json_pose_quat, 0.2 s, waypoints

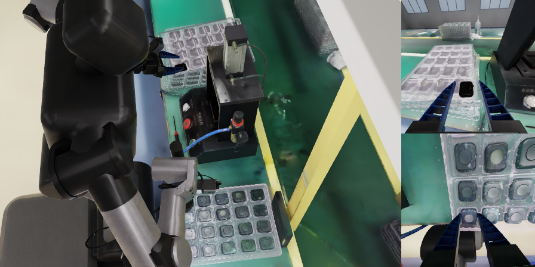R 182 -103 18, 11 7 -99, -3 -100 -8, 39. L 231 419 117, 92 12 -36, 13 -99 0, 56. Camera 141 -665 1313, 9 53 -84, 99 -16 0
{"right": {"position": [0.182, -0.103, 0.018], "rotation": [0.037, -0.998, 0.019, -0.052], "gripper": 0.039}, "left": {"position": [0.231, 0.419, 0.117], "rotation": [0.038, -0.823, -0.053, -0.564], "gripper": 0.056}}

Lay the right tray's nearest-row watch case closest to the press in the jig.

{"right": {"position": [0.182, -0.103, 0.026], "gripper": 0.000}, "left": {"position": [0.227, 0.396, 0.147], "rotation": [0.041, -0.841, -0.025, -0.539]}}
